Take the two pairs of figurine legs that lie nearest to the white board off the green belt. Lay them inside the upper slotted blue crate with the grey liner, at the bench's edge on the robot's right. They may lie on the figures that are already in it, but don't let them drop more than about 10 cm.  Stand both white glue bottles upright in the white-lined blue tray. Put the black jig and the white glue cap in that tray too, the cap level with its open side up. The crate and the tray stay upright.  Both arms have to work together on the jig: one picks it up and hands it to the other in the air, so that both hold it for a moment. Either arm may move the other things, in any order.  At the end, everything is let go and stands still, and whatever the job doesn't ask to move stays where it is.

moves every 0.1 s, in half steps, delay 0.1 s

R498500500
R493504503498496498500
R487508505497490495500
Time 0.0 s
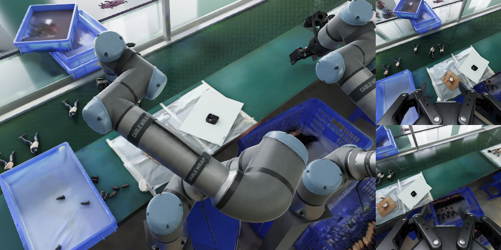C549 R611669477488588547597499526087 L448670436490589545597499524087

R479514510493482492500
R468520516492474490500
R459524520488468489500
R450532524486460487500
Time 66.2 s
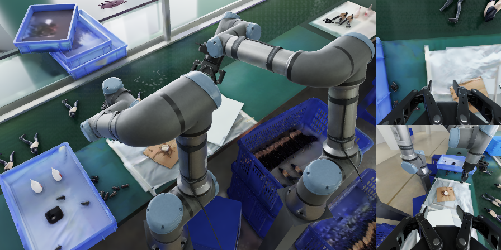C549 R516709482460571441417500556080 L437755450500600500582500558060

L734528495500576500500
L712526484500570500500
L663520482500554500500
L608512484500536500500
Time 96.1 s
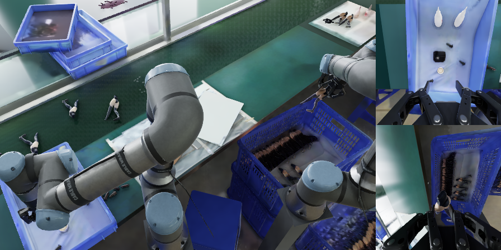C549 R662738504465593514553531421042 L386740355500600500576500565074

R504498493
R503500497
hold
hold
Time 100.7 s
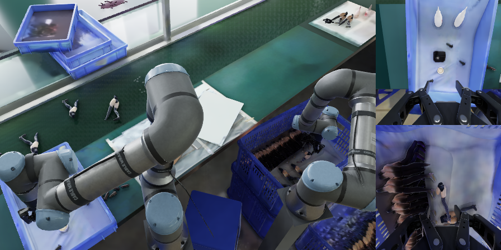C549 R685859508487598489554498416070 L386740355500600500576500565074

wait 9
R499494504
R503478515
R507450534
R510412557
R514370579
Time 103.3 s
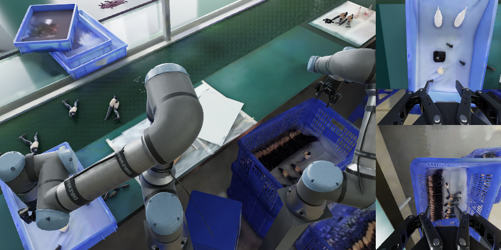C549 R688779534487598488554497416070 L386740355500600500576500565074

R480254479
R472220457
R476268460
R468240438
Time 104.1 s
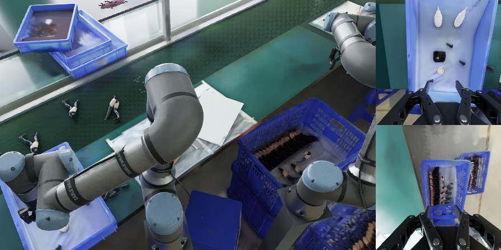C549 R682720524487598488554497416070 L386740355500600500576500565074

R467320413
R466320401
R465330396
R465338394
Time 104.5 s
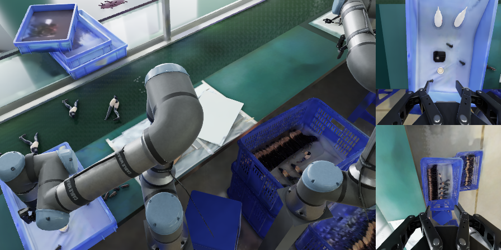C549 R679697513487598488554497416070 L386740355500600500576500565074

R468358401
R474392421
R483430447
R490460469
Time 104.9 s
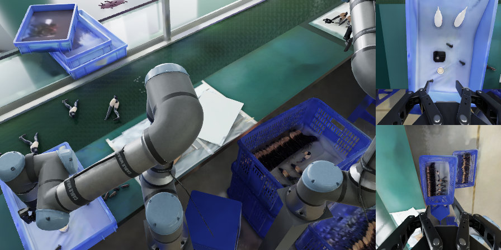C549 R675679501487598489554497416070 L386740355500600500576500565074

R493478484
R495488493
R498494498
hold
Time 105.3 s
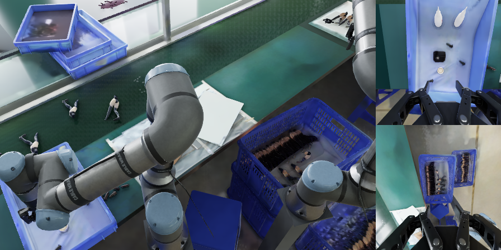C549 R674676498487598489554497416070 L386740355500600500576500565074

hold
R499504504
R499504504
R499504504
R502504502
R502504502
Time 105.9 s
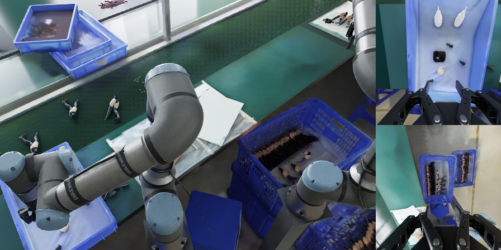C549 R674675498487599489554498416070 L386740355500600500576500565074

hold
hold
hold
hold
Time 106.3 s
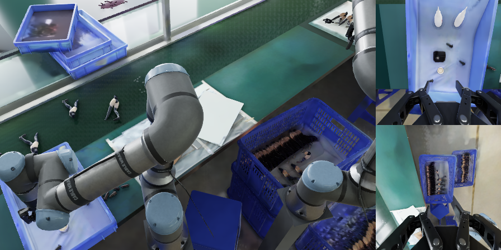C549 R674676499487598489554498416070 L386740355500600500576500565074

hold
L492500509500502502500
L471502529501506506500
L439504565501514513500
L404508613504522521500
L376512670508530528500
L358518734513538535500
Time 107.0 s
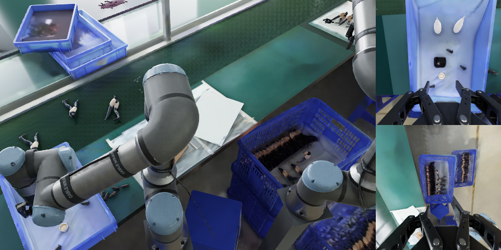C549 R674676499487598489554498416070 L380741362496600501579503561074

L388516699512532529500
L393520751516536532500
L428516693511528523500
L435522756518534528500
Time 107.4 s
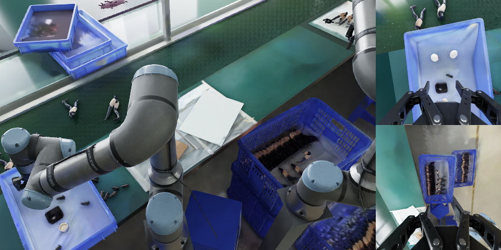C549 R674676498487598489554498416070 L364743387483598507586511550074

L457518701514526521500
L470524774521536527500
L485520716516528520500
L508528788524538523500
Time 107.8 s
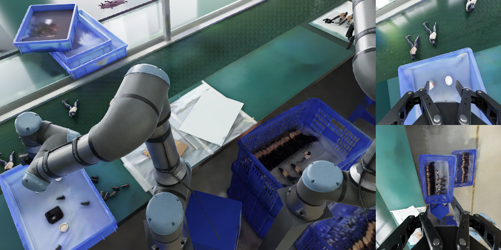C549 R674676498487598489554498416070 L358745414474595516590518539074

L515522726519530516500
L550530793526538520500
L548524727521530515500
L588532785529538516500
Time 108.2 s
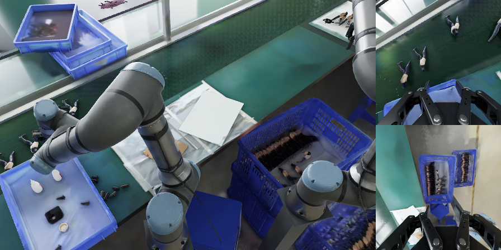C549 R674676498487598489554498416070 L359748445469591528593523528074

L576526719522530513500
L619534765528538512500
L599526699523528509500
L639532732527534510500
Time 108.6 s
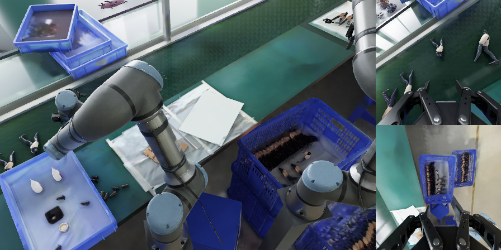C549 R674676498487598489554498416070 L369751475469585542595526517074

L610526673521526507500
L643530692523532507500
L661532692523532505500
L633526651520526504500
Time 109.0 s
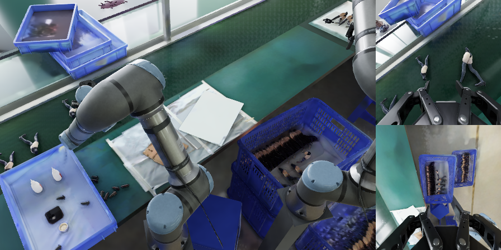C549 R674676498487598489554498416070 L384755499472580554596528508074

L633526635518524502500
L605520600514518501500
L575514569510514500500
L548510543506508499500
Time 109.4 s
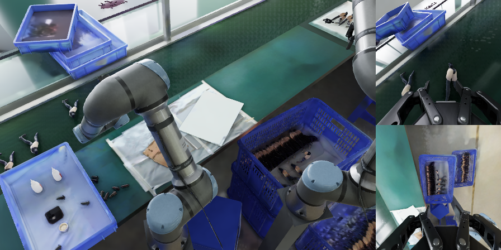C549 R674676498487598489554498416070 L399758516477575562596529500074

L526506522504504501500
L514504511
L507502506
L503502503
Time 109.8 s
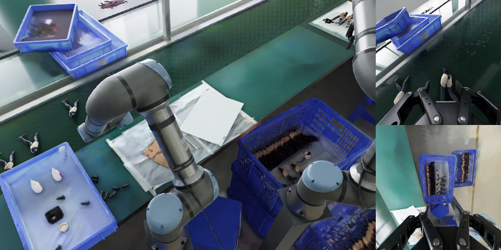C549 R674676498487598489554498416070 L404758520478573565596529499074

hold
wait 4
L501512504500506500500
L503538513500514500500
L506550518500518500500
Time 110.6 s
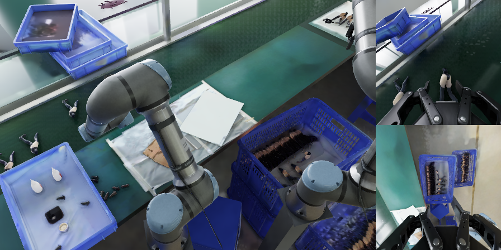C549 R674676498487598489554498416070 L404759520479573565596529498074

L503542515500516500500
L502530511500512500500
L501516506500506500500
L499508504
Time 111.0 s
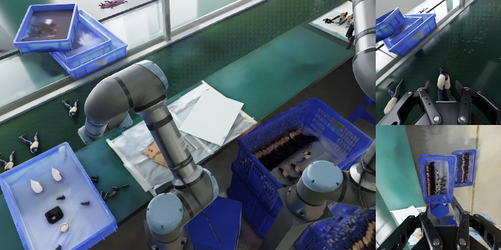C549 R674676498487598489554498416070 L405764522483573566595529492074

hold
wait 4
L499510504
L498522508
L497532512
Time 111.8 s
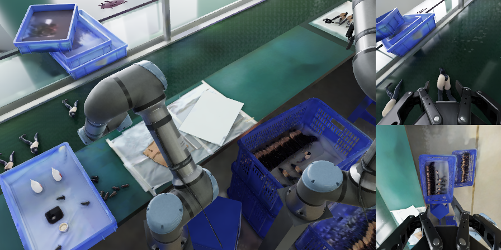C549 R674676498487598489554498416070 L405765523484573566595529491074

L497540516
L496542518
L496544518
L497536514
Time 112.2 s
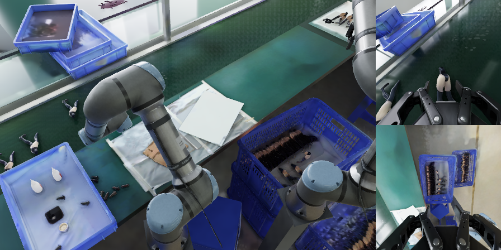C549 R674676498487598489554498416070 L404770524484573566595529491074

L500528510
L501518506
L501510504
L502506502500500500460
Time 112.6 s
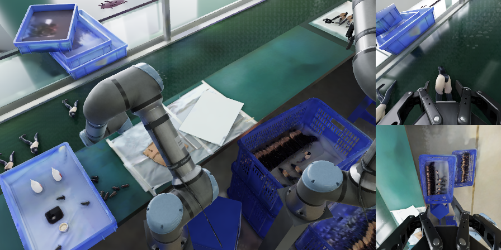C549 R674676498487598489554498416070 L404773526484573566595529491074

L502502502500500500460
L502500500500500500460
hold
L500500500500500500460
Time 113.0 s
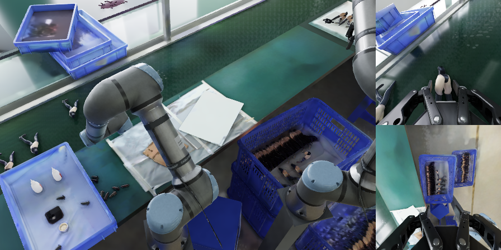C549 R674676498487598489554498416070 L404774526484573566595529491054

L500500500500500500460
L500500500500500500460
L500500500500500500460
L500488500500500500460
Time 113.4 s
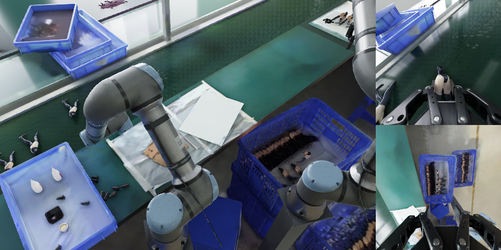C549 R674676498487598489554498416070 L404774526484573566595529491044

L500476500
L500464500
L500454500
L500450500
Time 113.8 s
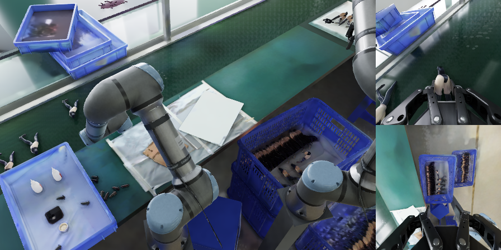C549 R674676498487598489554498416070 L404772526484573566595529491044

L500458500
L500456500
L500456500
L500452498
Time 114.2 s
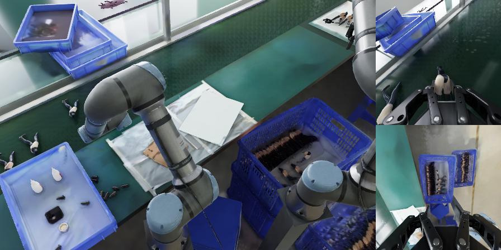C549 R674676498487598489554498416070 L404767526484573566595529491044

L500450498
L500448498
L500458500
L500470500
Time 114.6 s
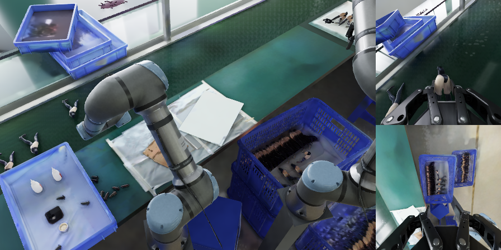C549 R674676498487598489554498416070 L404761526484573566595529491044

L500480500
L500488500
L500492500
L500494500
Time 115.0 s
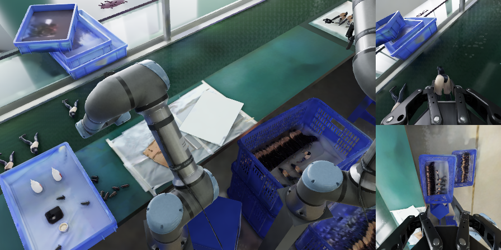C549 R674676498487598489554498416070 L404759526484573566595529491044

hold
hold
hold
hold
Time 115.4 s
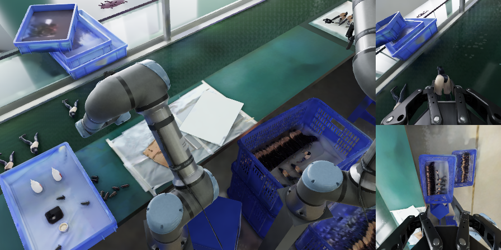C549 R674676498487598489554498416070 L404758526484573566595529491044

hold
L509502506498502498490
L538504522497502497490
L582504546493506492490
L639504577490508492490
L703504601484510488490
L770504615481512486490
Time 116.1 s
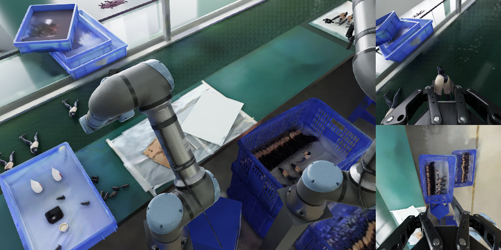C549 R674676498487598489554498416070 L413758531487575565596527489044

L728506592482510488490
L775502591480512490490
L707502563485510493490
L771498562481512494490
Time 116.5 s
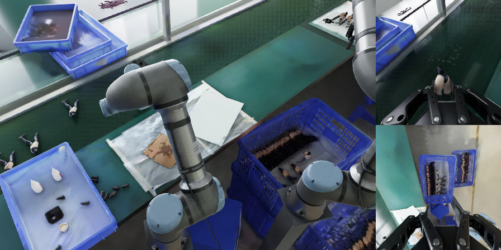C549 R674676498487598489554498416070 L442758543493580559596521482044

L710500543485510495490
L786494539480512496490
L724496525484508497490
L804490514480512500490
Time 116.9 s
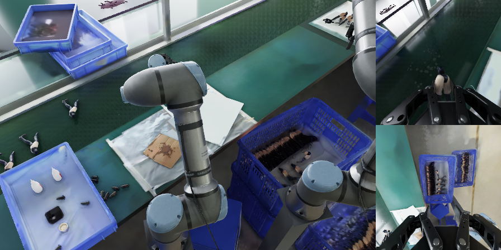C549 R674676498487598489554498416070 L471757550498584554596517477044

L736492505484510501490
L814486485481512504490
L743488482485510503490
L816480455482512506490
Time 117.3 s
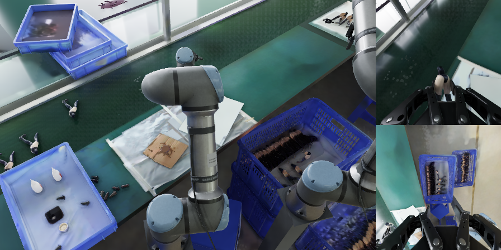C549 R674676498487598489554498416070 L504756551500588547594515471044

L744484460487510505490
L812474426484514509490
L739480436489510506490
L800470398488514510490
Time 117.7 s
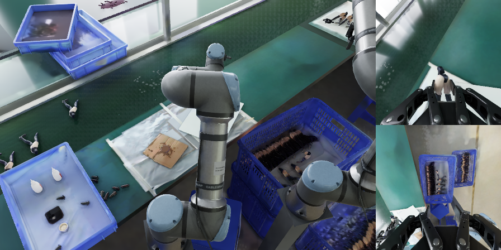C549 R674676498487598489554498416070 L538753546500591542593515466044

L727478415492510509490
L778468377491512512490
L712476400494510511490
L752466362493512513490
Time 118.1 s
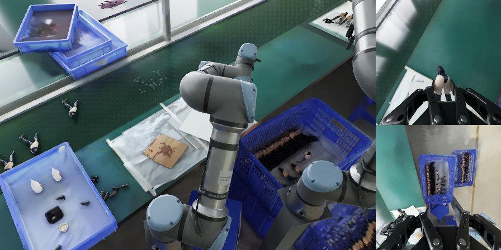C549 R674676498487598489554498416070 L569750534499593538590517460044

L689474391496510509490
L721466355496512511490
L665474386498510510490
L688468356497512512490
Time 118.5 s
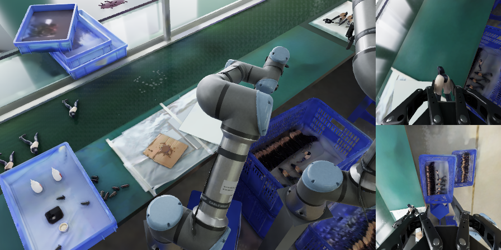C549 R674676498487598489554498416070 L596746520496593536587521456044

L694462337499512514490
L653470367500510510490
L648470362502510511490
L624474377502508509490
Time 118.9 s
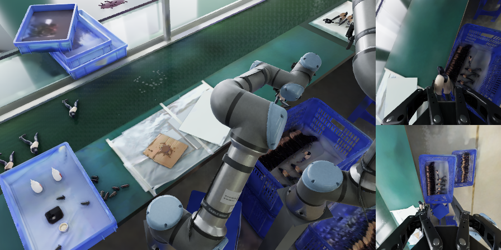C549 R674676498487598489554498416070 L617741502493593536584525452044

L599478399501508506490
L568486429501504506490
L540492455
L521498478
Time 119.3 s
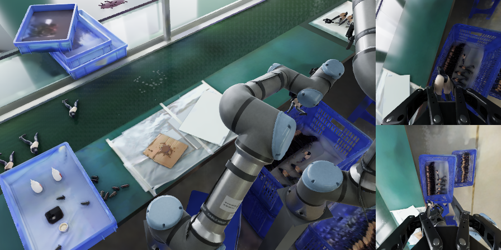C549 R674676498487598489554498416070 L630738490492593537582527449044

L510502490
L505502495
L502504498
hold
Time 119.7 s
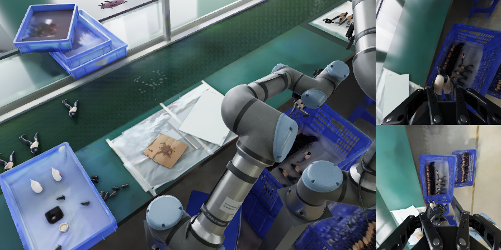C549 R674676498487598489554498416070 L632738488491592537582528449044

hold
hold
hold
hold
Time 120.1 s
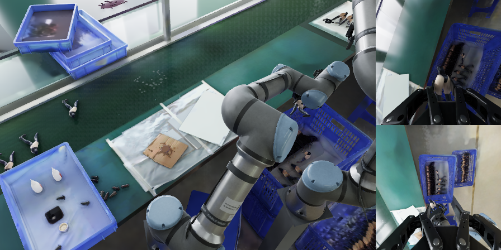C549 R674676498487598489554498416070 L632738488491593537581528449044

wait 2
L505512505
L521552515
L543612528
L567686539
L585760543
L569722533
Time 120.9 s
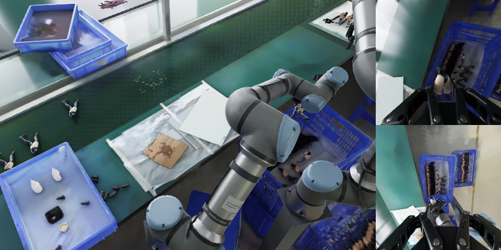C549 R674676498487598489554498416070 L636750491491593537581528449044

L570772525500502500490
L550704515
L550760507
L536700502
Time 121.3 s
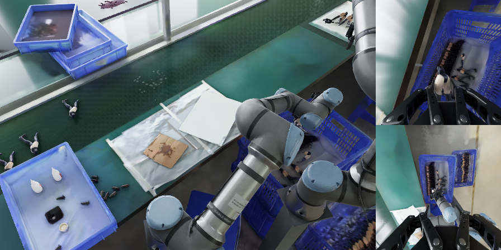C549 R674676498487598489554498416070 L645780495491593537581528449044

L534758493
L522700490
L519750479
L509780465
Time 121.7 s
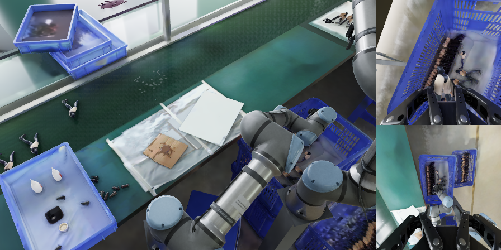C549 R674676498487598489554498416070 L649807494491593537581528449044

L505730468
L497738458
L491714457
L488676461
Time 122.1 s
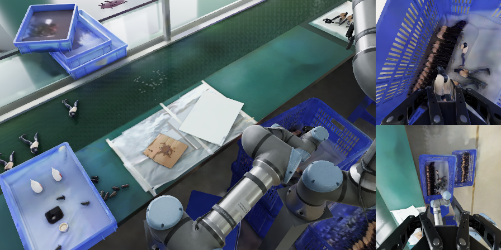C549 R674676498487598489554498416070 L650837491491593537581528449044

L490624471
L494576480
L496540489
L499518494
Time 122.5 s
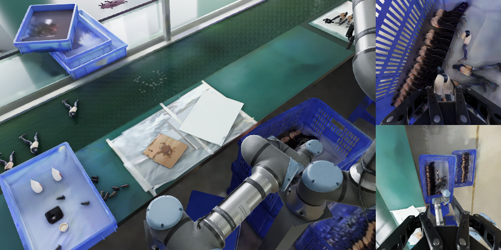C549 R674676498487598489554498416070 L648854487491593537581528449044

L501508496
L500504498
hold
hold
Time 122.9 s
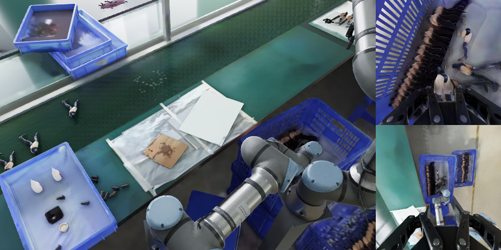C549 R674676498487598489554498416070 L648856486491593537581528449044

hold
hold
L500498500500502500528
L500498500500502500528
L500498500500502500528
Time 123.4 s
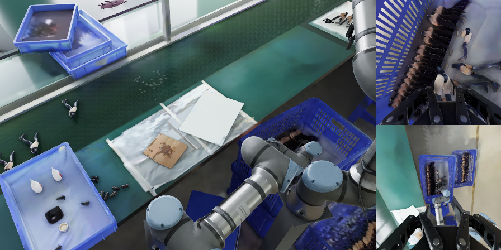C549 R674676498487598489554498416070 L648856486491593537581528449044

L500498500500500500528
L500498500500500500523
L502496502500500500508
L502496502
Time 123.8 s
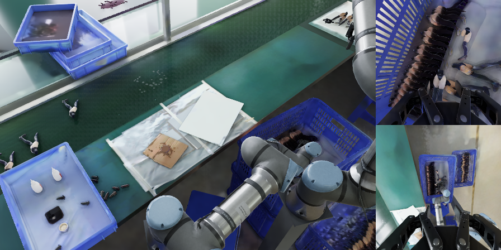C549 R674676498487598489554498416070 L648856486491593537581528448072

hold
hold
hold
hold
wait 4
